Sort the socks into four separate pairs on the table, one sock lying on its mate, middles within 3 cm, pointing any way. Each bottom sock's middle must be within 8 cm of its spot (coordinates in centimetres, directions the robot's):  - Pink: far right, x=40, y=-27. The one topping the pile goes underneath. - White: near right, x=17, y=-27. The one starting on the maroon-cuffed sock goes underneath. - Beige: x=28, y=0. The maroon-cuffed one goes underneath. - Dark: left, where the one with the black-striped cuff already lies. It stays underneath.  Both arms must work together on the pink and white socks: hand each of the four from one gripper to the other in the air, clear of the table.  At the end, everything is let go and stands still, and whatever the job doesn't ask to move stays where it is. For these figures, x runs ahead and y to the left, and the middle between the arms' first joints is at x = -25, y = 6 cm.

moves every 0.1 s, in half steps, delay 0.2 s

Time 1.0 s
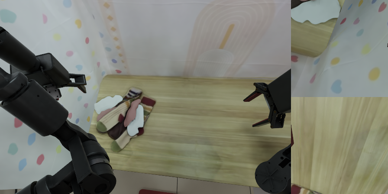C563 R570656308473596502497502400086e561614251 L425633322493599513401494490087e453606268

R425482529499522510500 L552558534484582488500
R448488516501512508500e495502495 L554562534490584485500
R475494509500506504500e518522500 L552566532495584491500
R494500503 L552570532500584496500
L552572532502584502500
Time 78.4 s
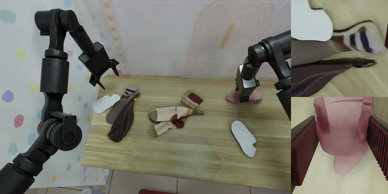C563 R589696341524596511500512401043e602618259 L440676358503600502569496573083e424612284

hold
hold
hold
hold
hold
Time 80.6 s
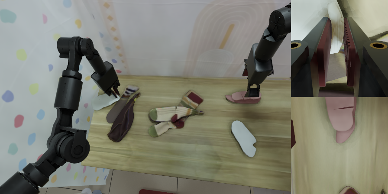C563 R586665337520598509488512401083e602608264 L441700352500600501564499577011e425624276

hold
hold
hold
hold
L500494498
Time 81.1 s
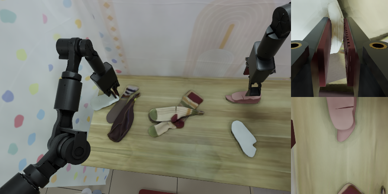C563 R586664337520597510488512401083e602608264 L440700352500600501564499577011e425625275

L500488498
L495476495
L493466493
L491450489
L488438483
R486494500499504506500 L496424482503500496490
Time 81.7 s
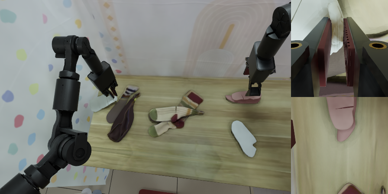C563 R586664337520597510488512401083e602607264 L438693349499600500564501577010e426625275

R471490497497508510500 L506416483505502493490
R441478497496516519500 L522412485509504489490
R415470496497522527500 L537410489510504487490
R393462497496526535500 L560416495514506482490
R381458496495530539500 L578420499517510478490
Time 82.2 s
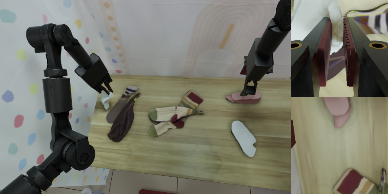C563 R576661337508599506474508404083e598605265 L442672344507600505565492575010e430624274

R376458495495532543500 L597432502517512474490
R376462495495534543500 L612444507517512472490
R379472497496538547500 L618454508517510472490e558492467
R378478495494540551500 L622460505517510472490e560494461
R382484494495542555500 L615472502515510476490
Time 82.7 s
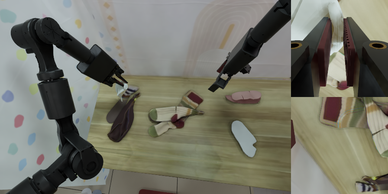C563 R544650336471595506444488418083e587605263 L468655345531593518568465565010e439621270

R382488494495544557500 L603482504511508478490
R395494495494540551500 L585488504508506483490
R405494493495534545500e412562424 L569490502506506487490
R433496494498524531500e422538439 L546492500505504491490
R455498493496516521500 L530494500503502494490e509502489
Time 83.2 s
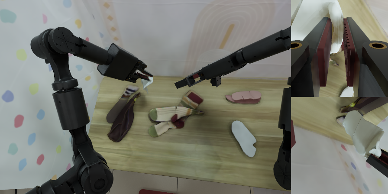C563 R515646336435573521431454444083e575622252 L492650347548584524564447556010e448621263

R479500496497508510500 L514498500
R494502497 L504500502
hold
hold
hold
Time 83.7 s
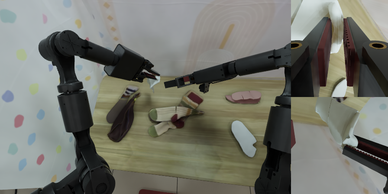C563 R510646335430567525431447450084e566626245 L496649347551582525563445555010e450621261

hold
hold
R491506505500500500490
R481514510500498500490
R462528519500498500492
R449540524
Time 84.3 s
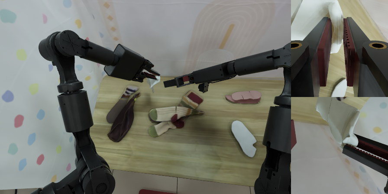C563 R508648336430567524432446451074e565626245 L496649347551582525563445554010e450621261

R448542520
R452544516
R465532510
R479520507
R490508503502500500460
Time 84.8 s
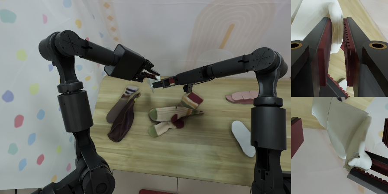C563 R497658341430567524432446451072e563625244 L496649347551582525563445554010e450621261

R496502500502498500460
R498500500500498500460
R500500500500500498460
R502500500500500498477
R502500500500500500489
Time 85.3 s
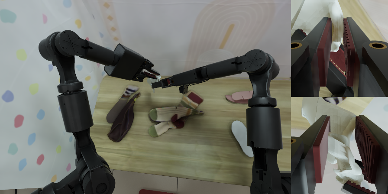C563 R495659342430567524432446450011e563625244 L495649347551582526563444554010e450621261

R500502500500500500492
R500500500500500500492
R500498500500500500492
hold
hold
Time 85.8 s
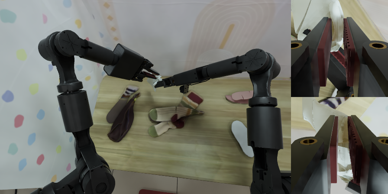C563 R495659342430567524431447450008e563625244 L495649347551582526563444554010e450621261

hold
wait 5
L500500498500500500518
L500500498500500500518
L502500500500502500515
L498500502502500500505
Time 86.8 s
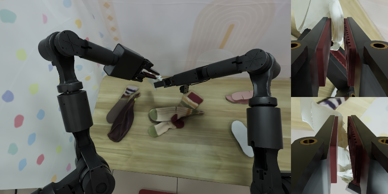C563 R496659342430567524431447451008e563625244 L496649347551582525562444555022e450622261

hold
hold
hold
hold
hold
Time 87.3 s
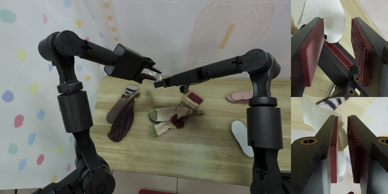C563 R496659342430567524431447451008e563624244 L496648347551582526563444554026e450622261

L496494498
L491486495
R513500488498494500492 L481482492496490502511
R526498479494488501492 L473482493492480503511
R555494457484478500492 L465496494489464507525
R577488438478466499492 L459510495483448510520
R598484428476460499492 L457524495482438514531
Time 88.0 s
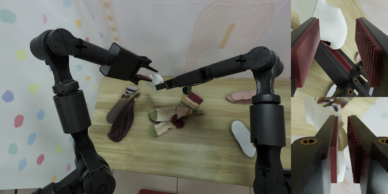C563 R500659335428568512437443447008e568622249 L491645345545584529553449568040e449621261

R607482419472456501492 L457532497480432515522
R613486416476456499492 L457538497478432515527
R613490418480460498492 L457540497475430511517
R611502418488462497492 L457548497474430503511
R611512416495462495492 L459554497474430499500e485492522
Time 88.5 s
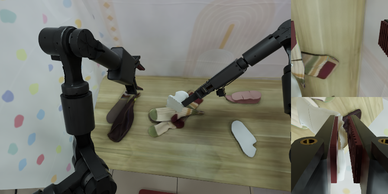C563 R527656313432566469461431439008e586611262 L479654345515594529500471596081e447622262

R611518416495464493492 L459562495473426493500e473500525
R611522416493466493492 L453566498475426491500
R611522416491468491492 L459560497477434491500
R609522416489468489492 L465554496479442490500
R603522419483476492492 L476538499485460494500
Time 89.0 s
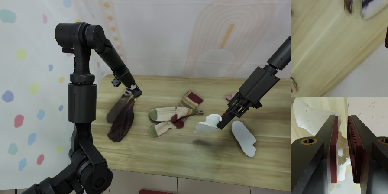C563 R556659291450567444481429432008e598612263 L468670343508599512436496577083e445620266

R601520421479484492492 L484524500490476497500e476506515
R591522435483492494492 L494510501496488498500e475508513
R583524450485498496492 L494502503
R563530486499500494492
R549534518511502493492
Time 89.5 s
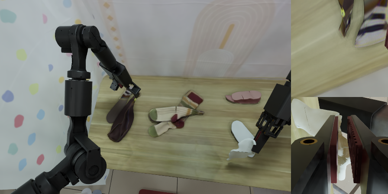C563 R580664273462560429486421441008e609619260 L465675344509599506421503561083e441620269

R530540549523502491492
R519542572533500490492 Le485506506
R513540577537500489492e518496498 Le485506506
R513538577537500489492e519506492
R514534563527498493492
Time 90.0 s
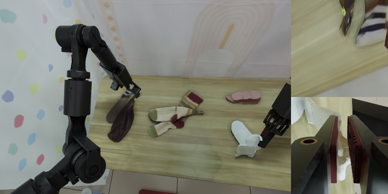C563 R588675286467576445480437425008e615620258 L465675344509599506421504561083e440621270

R510530551517500494492
R506518532508500497492
R504510516
R503504508
hold
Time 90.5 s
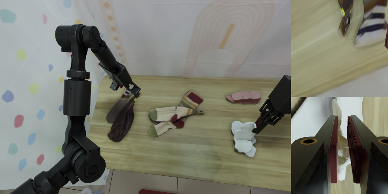C563 R590682297470585456478449417008e617619258 L465675344509599506421503561083e440621270

hold
hold
R500500500500500500529 L502512504500500500460
R500500500500500500528 L505522507500502500460
R500504504500500500524 L508544517500502498460
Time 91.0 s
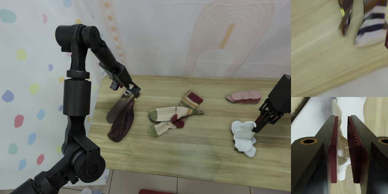C563 R590682297470585456478449417012e616618259 L465676344509599506421503561075e439621270

R501508510502500498507 L511562525500500498474
R506516517502500496500 L509572523498500500494
R507522525503498494500 L509574521
R514522529505496491500 L506558513
R518522532507496491500 L501542506
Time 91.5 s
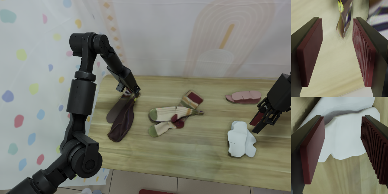C563 R591685301473586457477451416034e616616260 L468692349510599506421504562028e437622271

R527510527509496489510 L500528502
R537498520506496487510 L500516500
R536470514502494486531 L500508500500500500471
R529442509498494486527 L500502500500500500471
R517424506497496488535 L500500500500500500482
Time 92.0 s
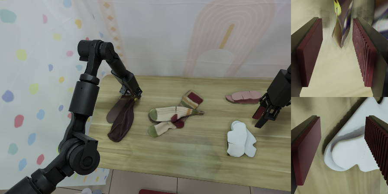C563 R599686306485591461476458412050e615609263 L468698350510599505421504562018e435623271

R506416503497496492522 L500500500500500500485
R500436502500496496513 L500500500500500500485
R500458502500498496500 L498500500500500500485
R500482500
R500494500
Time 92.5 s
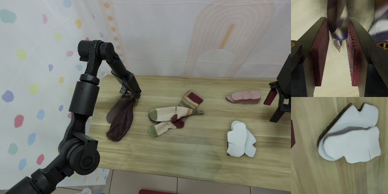C563 R601669308492591459477459412084e613600267 L468698350510599505421504562015e435623271

hold
hold
L500490500
L500480498
L497454494
L493434491498500500490
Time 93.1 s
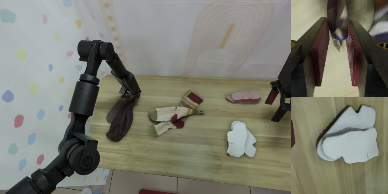C563 R601668308493591459477459412084e613599267 L467697350510599505421505561015e435622272

L488416485494500503490
L484402482491498505490
L473408495491492505490
L463418511493486505490
L456448534498476504490
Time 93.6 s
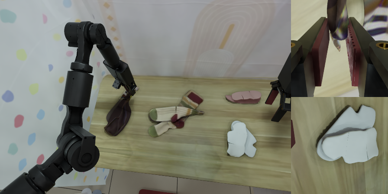C563 R601668308493591459477459412084e613599267 L464678346507600500420506560015e436616275

L452472550502470502490
L468510554508478499490
L485538556512484497490
L504566548511492495490
L517582544513498492490
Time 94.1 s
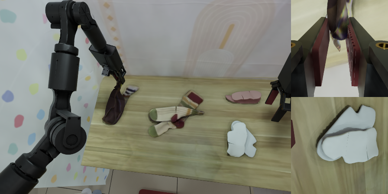C563 R601668308493591459477459412084e613599267 L455672358506600504409504541015e432609282

L516580534511500495490
L515572522510500497490
L510560513506500497490
L507550507504500498490e485522494
L504532503
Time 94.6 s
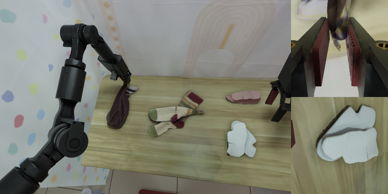C563 R601668308493591459477459412084e613599267 L458691367510599514409504541015e430616279

L498522502
L500510502
L500502502502500500490
L500500500500500500490
L500500498500500500490
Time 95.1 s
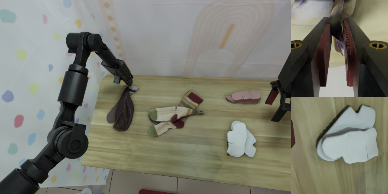C563 R601668308493591459477459412084e613599267 L459696368511598515409504540010e428619278

hold
hold
hold
hold
L500500500500500500530
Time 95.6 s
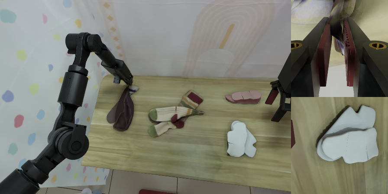C563 R601668308493591459477459412084e613599267 L459696368511598516409504540010e428619278

L500500500500500500530
L500500500500500500525
L500500500500500500507
hold
hold
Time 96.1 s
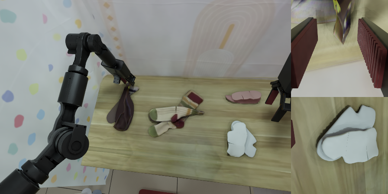C563 R601668308493591459477459412084e613599267 L459696368511598516409504540038e428619278

hold
hold
hold
L500492500
L500484500
L500468496
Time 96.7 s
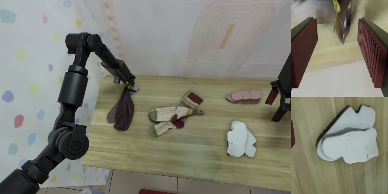C563 R601668308493591459477459412084e613599267 L458696368511598515409504540038e428619278

L497454490
L488442471498502502511
L480436452494502503511
L473436431495502505518
L466438416495504505512
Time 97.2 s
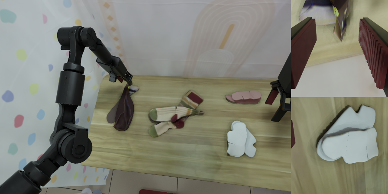C563 R601668308493591459477459412084e613599267 L455683361510599513409504541046e431620276

L463440408493504505518
L460440406493502507513
L462438406493502507519
L462440406493504507513
L464446418493504505515
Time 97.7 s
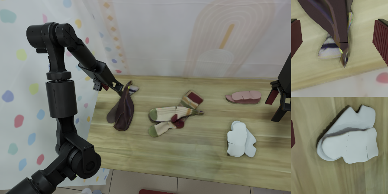C563 R601668308493591459477459412084e613599267 L446666337505600506410502544069e433624271

L467452427495502505510
L478466448497500504507
L486478469
L494490487
hold
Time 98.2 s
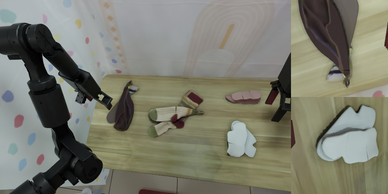C563 R601668308493591459477459412084e613599267 L439656320501600501411500546082e432626271

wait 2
R500500500e500500500
R496502500500494502500e496504500
R492504503502486504500e492508499
R488504503505480505500e490514497
R484506504507476507500e487520495
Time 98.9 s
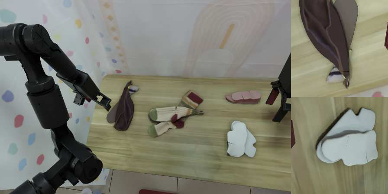C563 R602669308494591459481459411084e612600267 L439655320501600501411500546083e432626271

R481506506507472509500e481522496
R481508506507466509500e477522495
R476508505509464509500e475526493
R474508505509460511500e475530491
R474508505509458511500e473528491
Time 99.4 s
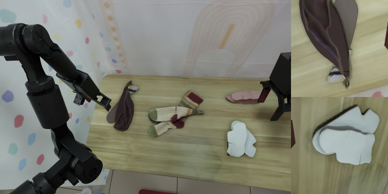C563 R597669310498594465512465407084e607605266 L439655320501600501411500546083e432626271

R476506503509458511500e471530489
R476506501509458511500e468532488
R476506501509458511500e468532486
R478506499509458511500e468532484
R481506496509460511500e470532482
